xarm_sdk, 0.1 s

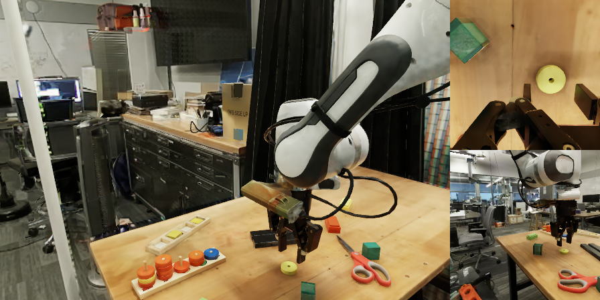R 458 -66 47, 1 0 -100, 99 -16 1, 48. Camera 123 459 447, 70 -67 -25, -70 -71 -2
arm.set_servo_cartesian([457.8, -66.0, 46.7, 179.6, -0.2, 80.9])
arm.set_gripper_position(506)

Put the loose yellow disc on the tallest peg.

arm.set_servo_cartesian([462.6, -65.6, 47.1, 179.8, -0.1, 81.2])
arm.set_gripper_position(510)
